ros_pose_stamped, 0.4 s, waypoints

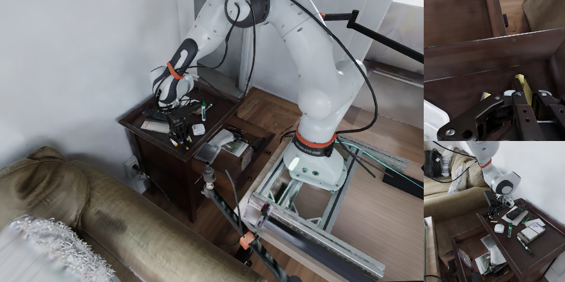R 470 140 264, -49 16 -86, 18 98 8, 9. Camera -69 681 1090, 40 -56 -73, -81 -59 0
pose: {position: {x: 0.4704, y: 0.1397, z: 0.2640}, orientation: {x: -0.079, y: -0.961, z: -0.063, w: 0.259}}
gripper: {position: 0.0095}

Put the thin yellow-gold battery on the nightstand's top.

pose: {position: {x: 0.4704, y: 0.1397, z: 0.2640}, orientation: {x: -0.079, y: -0.960, z: -0.062, w: 0.260}}
gripper: {position: 0.0245}
